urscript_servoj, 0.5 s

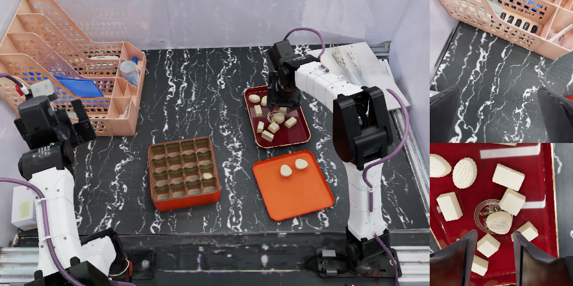R joints 20 123 99 -43 8 24, 457 -151 53, 42 -1 -91, -9 -100 -3, 43. L joints 21 51 51 -33 -3 -1, 265 412 213, 77 33 -54, 40 -92 0, 91. Camera -222 25 929, 53 2 -85, 0 -100 -3
servoj([0.3546, 2.1458, 1.7309, -0.7440, 0.1469, 0.4216]) # right
rq_move(136) # right
servoj([0.3636, 0.8892, 0.8888, -0.5722, -0.0451, -0.0239]) # left
rq_move(3) # left

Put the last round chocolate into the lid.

servoj([0.3554, 2.2191, 1.7355, -0.7346, 0.1540, 0.4287]) # right
rq_move(134) # right
rq_move(0) # left
